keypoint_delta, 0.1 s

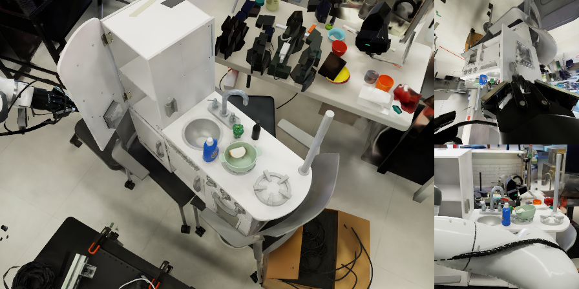R -503 1010 774, 73 65 22, -31 2 95, 17. Camera 1434, 0 85 52, 100 0 0

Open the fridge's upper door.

R479498522491504510503503479
